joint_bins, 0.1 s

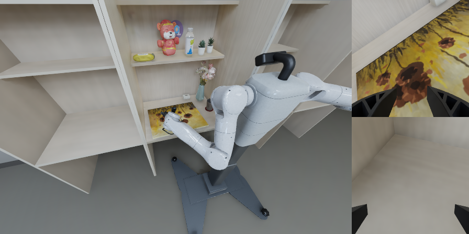R joints 12 29 -36 -111 59 13 23, 358 -413 204, 74 31 -60, 37 -93 -1, 89. L joints 119 -83 -138 -121 17 11 -63, 323 411 175, 81 -12 -57, -39 -83 -39, 42. Camera -359 535 821, 70 -18 -69, -25 -97 0

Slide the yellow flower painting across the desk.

128 128 128 128 128 128 128 254 132 124 129 127 131 119 133 120
